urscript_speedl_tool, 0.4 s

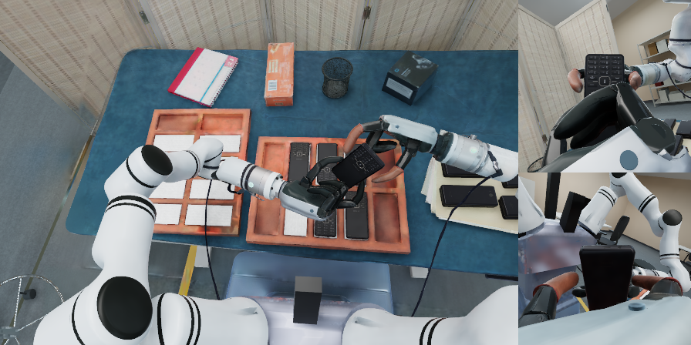R 125 575 290, -78 5 -62, -61 -29 74, 64, tips -6 81 134, -13 139 147, -18 83 83, -33 84 73, -48 86 62. L 104 601 287, 80 -26 54, 60 29 -74, 54, tips 11 86 127, 27 131 147, 33 80 94, 46 78 77, 62 74 66. Camera 889, -11 89 44, 99 12 0

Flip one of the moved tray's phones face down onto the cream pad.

speedl(in_tool([0.000, 0.001, 0.001, 0.00, 0.00, 0.00]), a=5) # right
rq_move(175) # right
set_thumb([0.000, 0.014, -0.012]) # right
set_index([-0.001, -0.006, 0.000]) # right
set_middle([0.000, 0.000, 0.000]) # right
set_ring([0.000, 0.000, 0.000]) # right
set_little([0.000, 0.000, 0.000]) # right
speedl(in_tool([0.000, 0.000, 0.000, 0.00, 0.00, 0.00]), a=5) # left
rq_move(170) # left
set_thumb([0.000, 0.000, 0.000]) # left
set_index([0.000, 0.000, 0.000]) # left
set_middle([0.000, 0.000, 0.000]) # left
set_ring([0.000, 0.000, 0.000]) # left
set_little([0.000, 0.000, 0.000]) # left
